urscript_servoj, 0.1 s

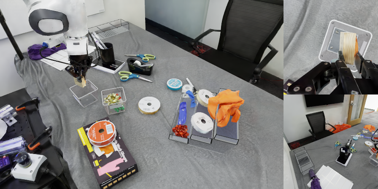R joints 14 -1 -18 -150 11 143 53, 402 -9 143, -10 14 -99, 93 38 -4, 24. Camera 234 -709 631, 42 61 -67, 80 -60 -4
servoj([0.2384, -0.0127, -0.3113, -2.6214, 0.1973, 2.4909, 0.9312])
rq_move(186)

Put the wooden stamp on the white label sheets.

servoj([0.2787, -0.0768, -0.2764, -2.5937, 0.1496, 2.3970, 1.0698])
rq_move(254)
